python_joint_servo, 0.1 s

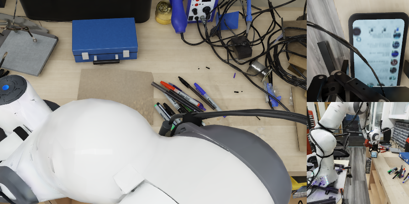R joints 41 37 1 -107 -2 145 148, 472 425 4, 0 0 -100, 97 -26 0, 88. Camera 143 215 847, 52 -7 -85, -3 -100 6
arm.servo_j([0.710, 0.652, 0.025, -1.866, -0.036, 2.532, 2.586])
arm.gripper.move(0.088)

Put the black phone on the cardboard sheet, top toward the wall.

arm.servo_j([0.705, 0.653, 0.028, -1.863, -0.030, 2.524, 2.551])
